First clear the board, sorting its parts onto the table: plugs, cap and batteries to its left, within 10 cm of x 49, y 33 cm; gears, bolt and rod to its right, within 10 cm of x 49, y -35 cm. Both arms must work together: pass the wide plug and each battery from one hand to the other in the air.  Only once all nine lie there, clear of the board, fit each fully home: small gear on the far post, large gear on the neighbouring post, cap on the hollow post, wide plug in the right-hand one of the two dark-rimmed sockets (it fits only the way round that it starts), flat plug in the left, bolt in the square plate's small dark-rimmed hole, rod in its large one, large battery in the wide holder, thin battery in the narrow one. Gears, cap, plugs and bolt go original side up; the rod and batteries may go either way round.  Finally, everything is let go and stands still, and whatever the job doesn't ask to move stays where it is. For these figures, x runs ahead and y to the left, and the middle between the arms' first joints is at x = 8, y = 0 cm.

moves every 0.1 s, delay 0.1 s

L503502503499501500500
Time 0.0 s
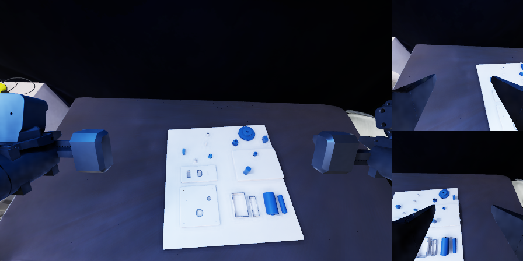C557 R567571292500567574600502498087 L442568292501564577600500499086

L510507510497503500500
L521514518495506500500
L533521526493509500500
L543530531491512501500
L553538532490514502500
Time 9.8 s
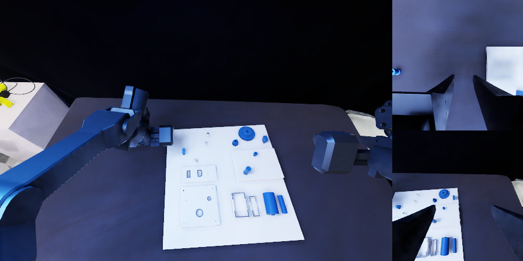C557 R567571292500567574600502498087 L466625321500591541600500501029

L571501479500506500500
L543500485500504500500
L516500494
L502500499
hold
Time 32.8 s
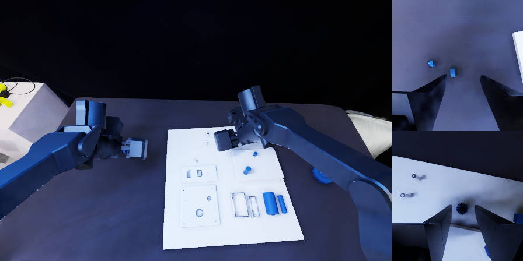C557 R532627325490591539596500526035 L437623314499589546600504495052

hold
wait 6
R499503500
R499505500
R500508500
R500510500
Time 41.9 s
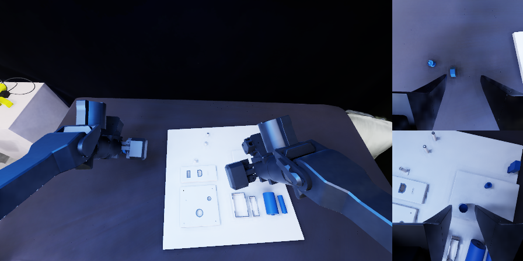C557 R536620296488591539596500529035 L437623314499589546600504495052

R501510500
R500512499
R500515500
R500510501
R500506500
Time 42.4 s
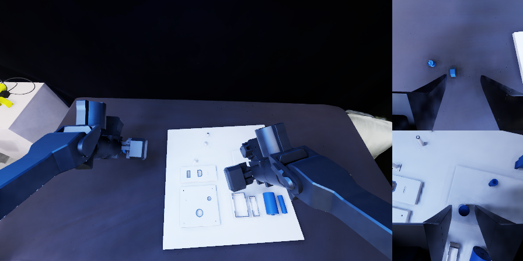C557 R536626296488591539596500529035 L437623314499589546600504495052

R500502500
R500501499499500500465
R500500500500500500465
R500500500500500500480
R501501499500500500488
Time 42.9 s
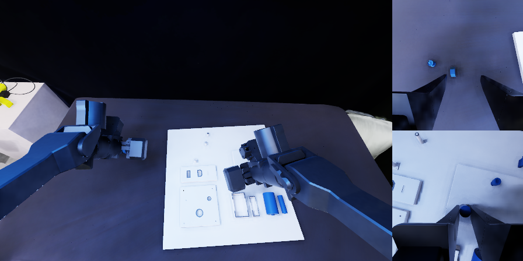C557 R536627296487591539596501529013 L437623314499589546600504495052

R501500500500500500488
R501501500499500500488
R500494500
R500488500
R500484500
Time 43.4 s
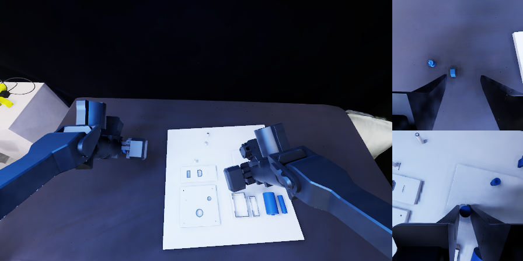C557 R536625296487592538596501530013 L437623314499589546600504495052

R500481500
R512478503500503500490
R523476507500506500490
R518485505500505500490
R505495501
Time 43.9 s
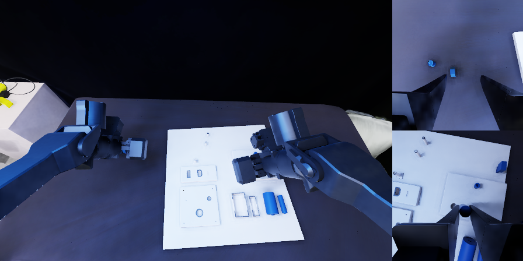C557 R543615298490592539597501524013 L437623314499589546600504495052

hold
hold
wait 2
R506501505500502500490
R524503517501508500490
R550507531501515500490
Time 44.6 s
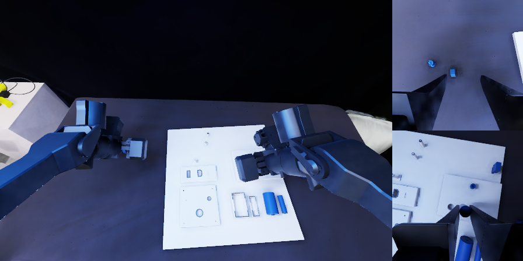C557 R546616300491592539598501520013 L437623314499589546600504495052

R573511538500522500490
R589514537500525500490
R596517530500525500490
R595517521501523500490
R579515510500519500490
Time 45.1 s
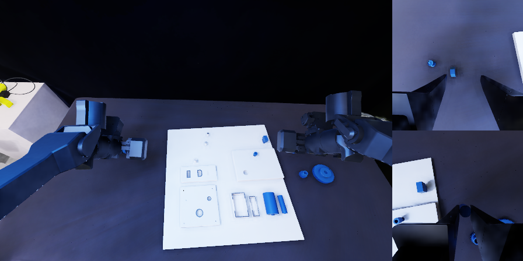C557 R589623315508591540598501480013 L437623314499589546600504495052

R550509504500512500490
R520503501500505500490
R503501501
hold
hold
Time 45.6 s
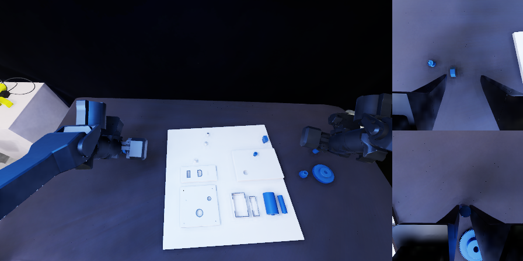C557 R601626316512591539595501469013 L437623314499589546600504495052

hold
hold
R500503500
R500507499
R500507499
R500505499
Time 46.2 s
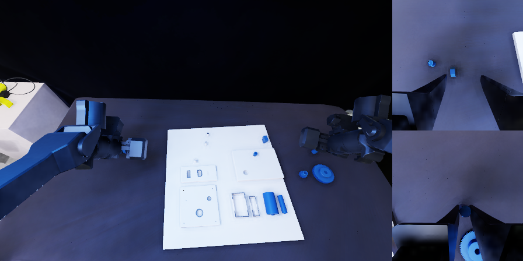C557 R601628316512591539595501469013 L437623314499589546600504495052

R500503500
R500503500
R500501500500500500514
R500499500500500500513
R500500499500500500512
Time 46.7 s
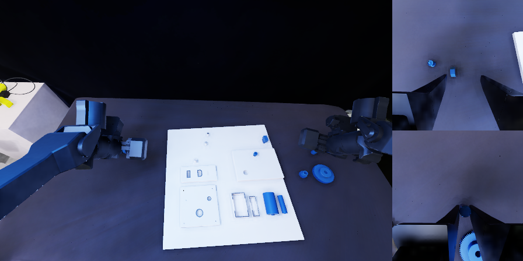C557 R601628316512591539595501469029 L437623314499589546600504495052

hold
R499489499
R500477500
R488472499500497500508
R475474497500494500508
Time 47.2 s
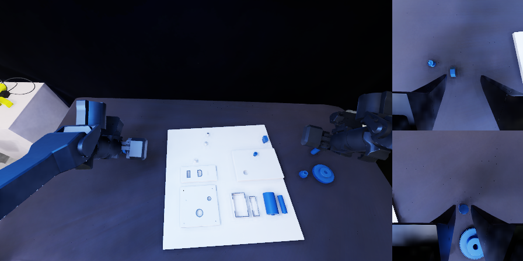C557 R600621316512591539595501470028 L437623314499589546600504495052

R480486498500495500500
R494495499
hold
hold
hold
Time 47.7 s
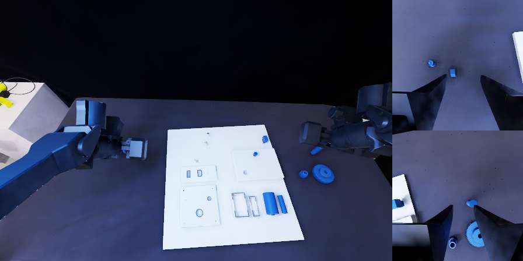C557 R595617316510591540596501474032 L437623314499589546600504495052

hold
R488502501500497500500
R459507504500490500500
R426513503499482500500
R404517496499476500500
R401517487500475500500
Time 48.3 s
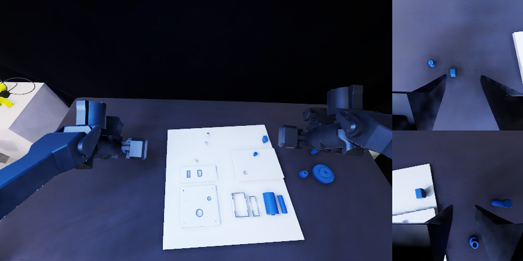C557 R570622316501592540600500495032 L437623314499589546600504495052

R416514483500478500500
R447510485500486500500
R479504493500494500500
R497501498
hold
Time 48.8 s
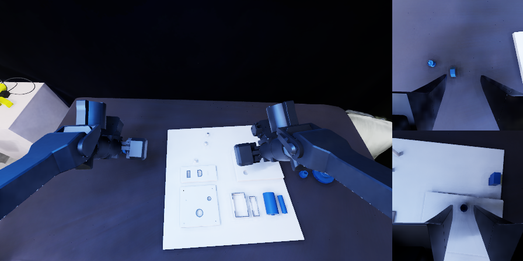C557 R546626311493591540599500517032 L437623314499589546600504495052

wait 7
R499503500
R500505501
R500510500
R500513500
R500509500
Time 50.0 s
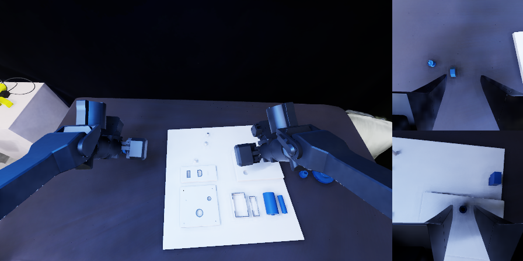C557 R546629311493591540599500517032 L437623314499589546600504495052

R500505499
R500502499500500499468
R500502499500500499468
R500501500500500500483
R500501500500500500491
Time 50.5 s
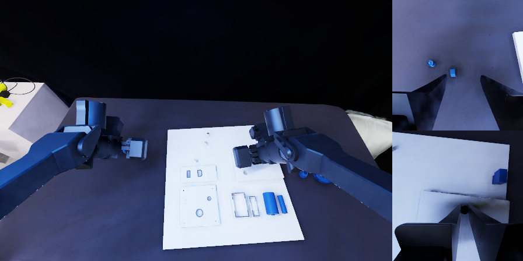C557 R546630311493591540598500518009 L437623314499589546600504495052

R500501499500500500491
R500500500500500500491
R501495500
R500488500
R500483499
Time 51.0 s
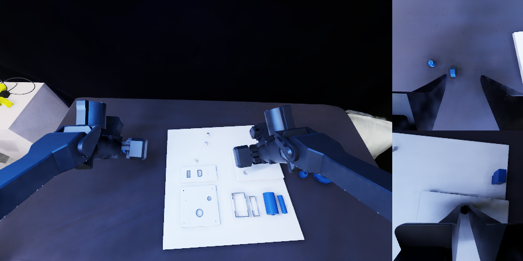C557 R546628311493591540598500517009 L437623314499589546600504495052

R500481500
R512478500500503500491
R524476501500507500491
R518484501500505500491
R506494501
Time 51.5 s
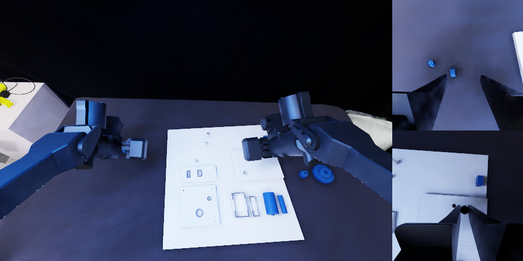C557 R553618311496591540599500511009 L437623314499589546600504495052

hold
hold
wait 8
R509503502500503500491
R534511508500509500491
R562520511500516500491
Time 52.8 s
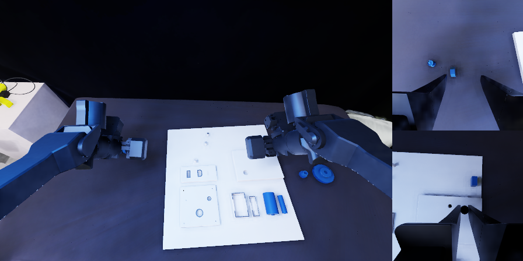C557 R557620313497591540600500507009 L437623314499589546600504495052

R579525509500520500491
R575524502500519500491
R551516499500513500491
R521507499500506500491
R504501500
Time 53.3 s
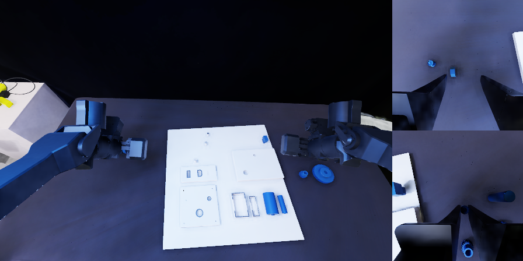C557 R586629314508592539598500481009 L437623314499589546600504495052

hold
hold
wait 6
R500503500
R500507500
R500507499
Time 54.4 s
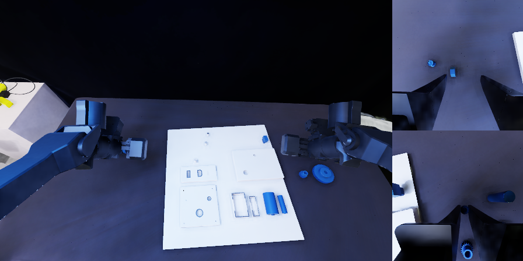C557 R586630314508591540598500482009 L437623314499589546600504495052

R500505500
R500504499
R500503500
R500501500500500500514
R500500500500500500513
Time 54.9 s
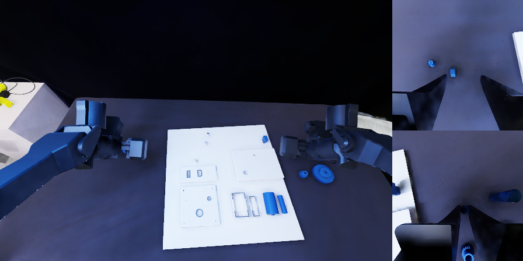C557 R586631314508591540598500482010 L437623314499589546600504495052

R500500500500500500512
hold
R500493500
R500485499
R493478490500499500532
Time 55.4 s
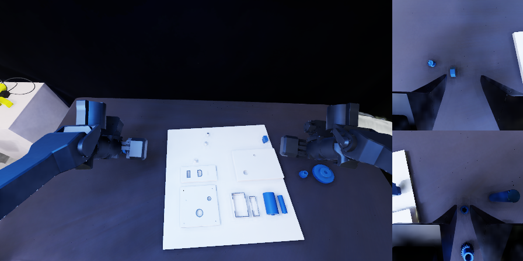C557 R586629314508591540598500482020 L437623314499589546600504495052

R485477480501498500532
R489486485500498500518
R497496495
hold
hold
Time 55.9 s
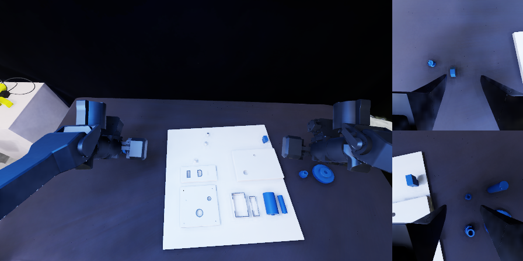C557 R582623309507591540599500483052 L437623314499589546600504495052

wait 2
R494499496
R480496485501498500500
R463493470501496500500
R451494456502495500500
R448497445502494500500
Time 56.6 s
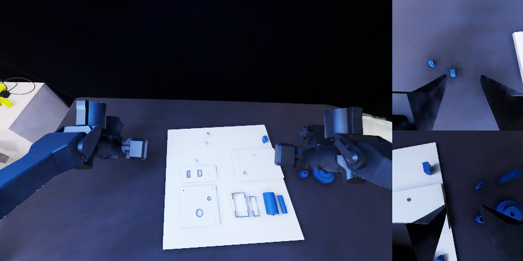C557 R569620298505591542599500489052 L437623314499589546600504495052

R453503439502493500500
R461507439503493500500
R472511444503494500500
R482512456502495500500
R491509474501497500500
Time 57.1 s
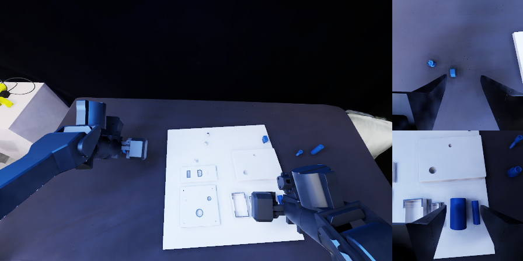C557 R551623270500589546600500500052 L437623314499589546600504495052

R497504490
hold
hold
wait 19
R500502500500500500487
R500505500500501500487
